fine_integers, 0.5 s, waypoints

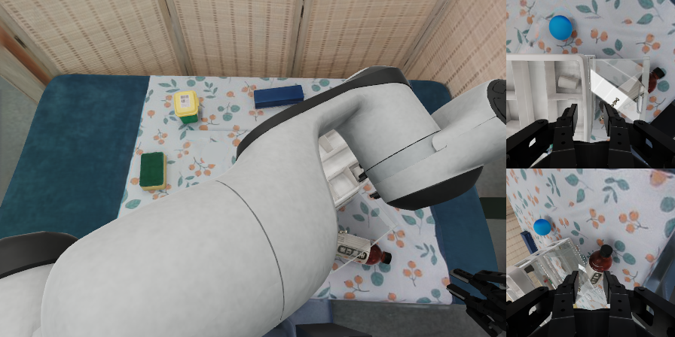R 178 -463 172, 58 47 -66, -76 4 -64, 30. L 374 -286 264, 11 8 -99, -86 -49 -14, 32. Camera 166 -37 845, 40 -1 -91, -4 -100 -1
17781,-46329,17236,-17404,15059,-1847,3008,37381,-28598,26400,-26054,15111,-866,3187

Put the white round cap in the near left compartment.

17756,-46276,17240,-17393,15056,-1840,3012,28578,-24293,25215,-26311,15464,308,4083
